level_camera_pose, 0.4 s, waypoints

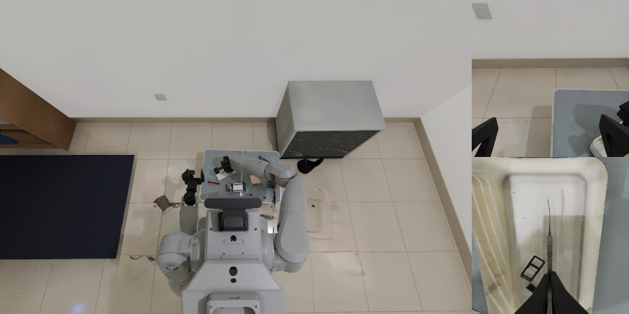R -55 1514 468, -11 99 -5, -47 -1 88, 3. L -252 1274 392, 0 37 93, 100 0 0, 89. Camera 1558, 1 93 36, 100 -1 0
R486878367489599495453499588003 L437819348500537593600500500089

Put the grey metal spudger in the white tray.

R487882367491599495453500588000
